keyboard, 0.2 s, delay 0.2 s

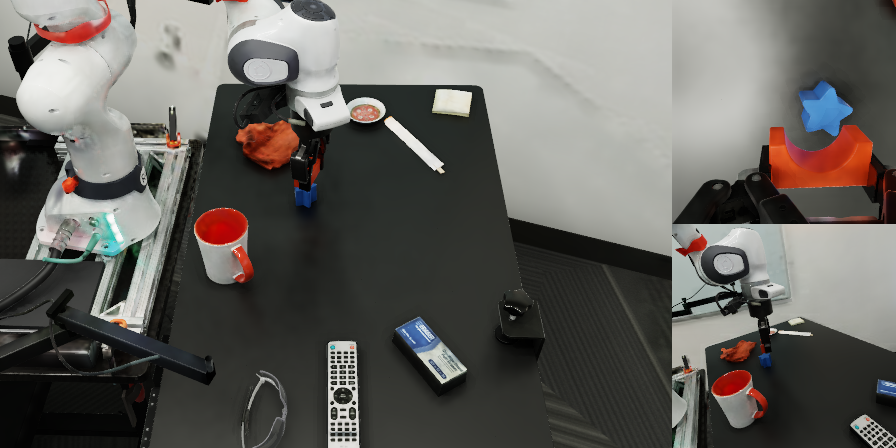R -44 995 1112, -4 100 0, 34 1 94, 61. Camera 1079, 0 71 70, 100 0 0

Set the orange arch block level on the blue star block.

> a2 f3 w4 x40
